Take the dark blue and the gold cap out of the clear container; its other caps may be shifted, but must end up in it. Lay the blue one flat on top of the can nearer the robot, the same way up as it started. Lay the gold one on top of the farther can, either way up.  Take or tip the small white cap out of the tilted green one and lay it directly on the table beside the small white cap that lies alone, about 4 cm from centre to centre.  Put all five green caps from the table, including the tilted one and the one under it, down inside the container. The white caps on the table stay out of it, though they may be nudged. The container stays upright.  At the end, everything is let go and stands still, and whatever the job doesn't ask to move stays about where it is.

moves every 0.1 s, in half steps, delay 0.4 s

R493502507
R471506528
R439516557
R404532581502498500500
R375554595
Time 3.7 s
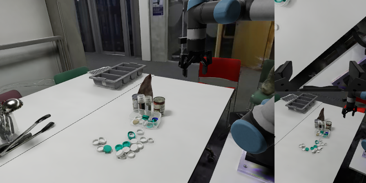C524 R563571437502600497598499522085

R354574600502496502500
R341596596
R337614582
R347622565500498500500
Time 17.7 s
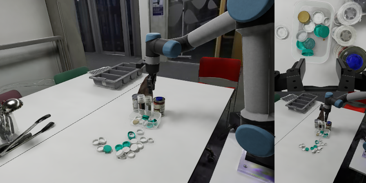C524 R517604479495600502531499595047

R470534502501468496500
R458556500499452494500
R447574497499440492500
R441586494499432490500
R438594490499428490500
R440596488499430490500
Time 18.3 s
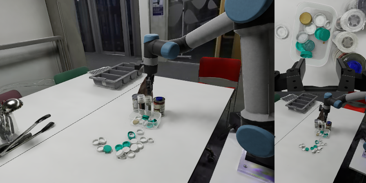C524 R513607479495600503515498599047

R446592485497434492500
R452586484497442492500
R464572487497454492500
R479554491499470494500
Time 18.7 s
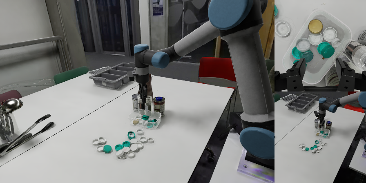C524 R502621477499600502472498596047

R493532495499486496500
R500520498
R502516498
R502516498
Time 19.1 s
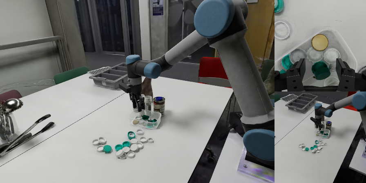C524 R494632475502600502443500582047

R504516497
R504516497
R502512498
R502508498
R502504500
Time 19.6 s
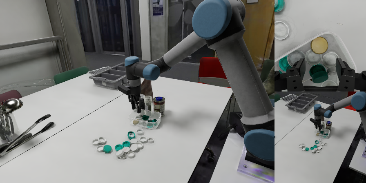C524 R494633475502600502442500582047

hold
hold
hold
R502514500
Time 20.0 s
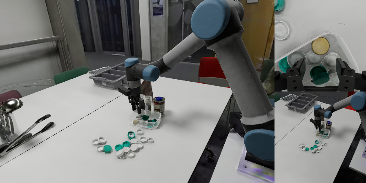C524 R494634475503600501442500582047

R502524502500502498500
R504534501
R504534503
R504526501502502498500
R502524502
R502526500
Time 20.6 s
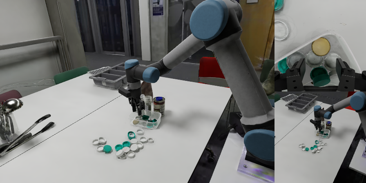C524 R495637475504600501443501582047

R500534500
R500536500
R500536500
R500526500
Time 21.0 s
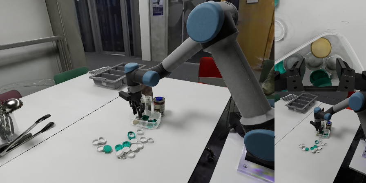C524 R495642475505600502444501583047

R502516500
R502510500
R502506498
R500504498
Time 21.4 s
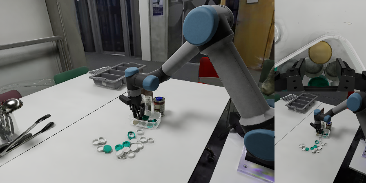C524 R495648475505600502444501583047

hold
hold
hold
hold
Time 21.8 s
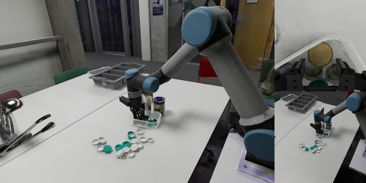C524 R495649475505600502444501583047

R500500500500500500460
R500500500498500500460
R500500500498500500460
R500500500500500500466
R502488502500500500465
R502478502500500500465
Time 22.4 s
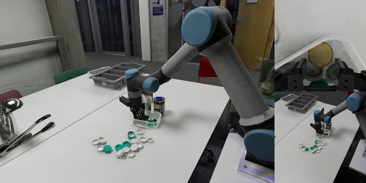C524 R495649475505600501444501583035

R504454503
R501434506500498502490
R501410506503484504490
R497400506503470506490
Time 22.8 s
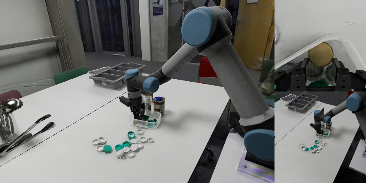C524 R496649475505600501444502583035

R497388504503462508490
R497386504501464508490
R497418504503480506490
R497454504503492504490
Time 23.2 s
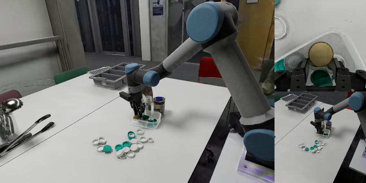C524 R496638475505600501437502578035

R499482504
R498482502
R498482502
R498482502
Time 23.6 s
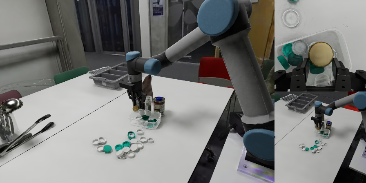C524 R496626475502600502426500567035

R498488502
R498492502
R498496502
hold
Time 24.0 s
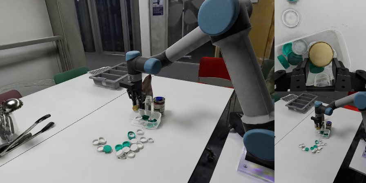C524 R496624476502600502426500567035

hold
hold
R497490525500496500490
R493466582500486502490
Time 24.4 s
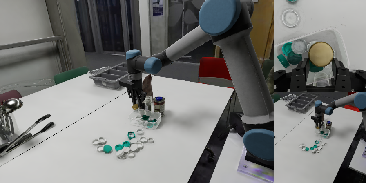C524 R496624476501600503426499567035

R494440652500476502490
R504428695500470502490
R519436689498470500490
R520460635498478500490
R512492563498488500490
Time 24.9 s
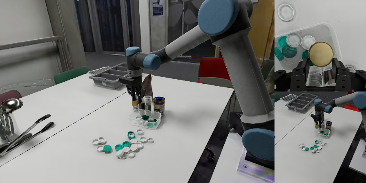C524 R495614493499600504420497560035

R504514516
R502520500
R502518498
R502518498
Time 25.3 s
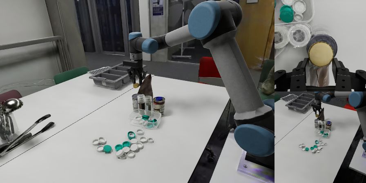C524 R497605515497600504413496550035

R502514498
R500510500
R500508500
R500504500
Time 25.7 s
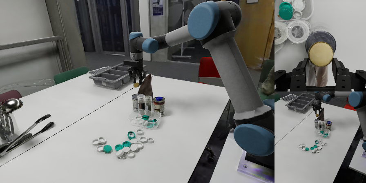C524 R497606515497600504413496549035

hold
hold
hold
R500512502
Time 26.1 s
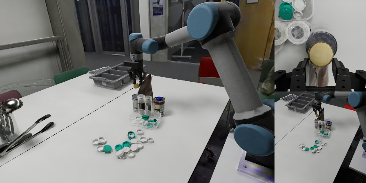C524 R497607515498600503413496549035

R501524504
R501534506
R501534508
R501526506
R501526504
R502528500
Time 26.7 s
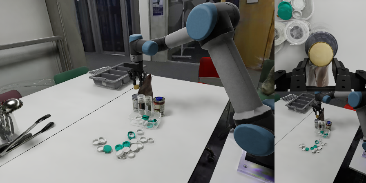C524 R497611516498600503413496549035

R502536500
R502536500
R500536502
R500526502
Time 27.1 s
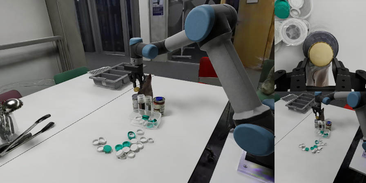C524 R497615516498600503413496549035

R502518502
R502510500
R502508500
R500504500
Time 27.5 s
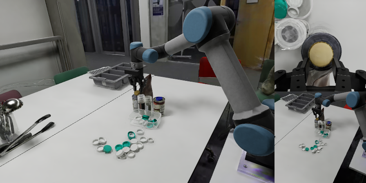C524 R497621516498600503413496549035

hold
hold
R500502500500500498514
R500500500500500498512
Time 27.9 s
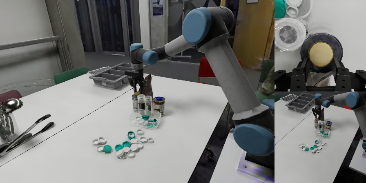C524 R498622516498600503413496549035

R500500500500500500512
R500498500500500500505
R497472494
R495444491
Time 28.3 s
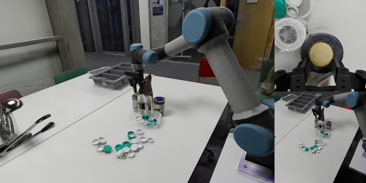C524 R498622516499600503413497549041

R484428470496506513500
R474424453493510523500
R463422434488514532465
R461418431488514532465
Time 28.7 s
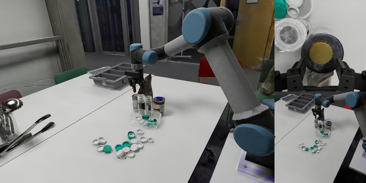C524 R497620515499600502413498549046

R474440453493510521468
R489464479499504510483
R500482500
R500484500
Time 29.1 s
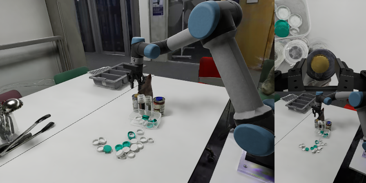C524 R491608504482598495419488557020

R500482500
R500482500
R500486500
R500494500
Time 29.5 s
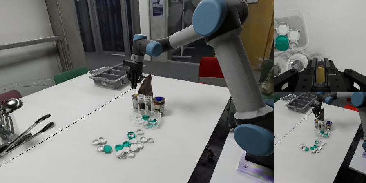C524 R491607503480598495419487558011

hold
hold
hold
hold
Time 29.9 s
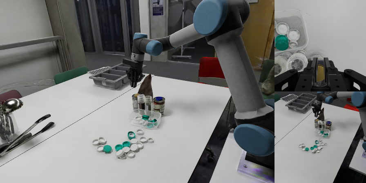C524 R491605503479598495419486557011

hold
R498504498
R495516491499504504500
R489532481497506508500
R486552470496508513500
R483564460496510517500
R483574448495512521500
R485580435493514523500
R490578423491514525500
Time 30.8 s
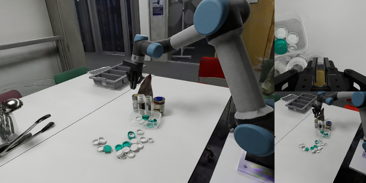C524 R489610499474596495422482560011

R494576410489514526500
R501570399488512528500
R508560392487512526500
R513552387487510526500
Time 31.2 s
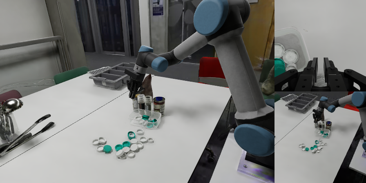C524 R487622489461592495430474567011

R519540386487510524500
R523530388487508524500
R526522394487506520500
R526514404486504518500
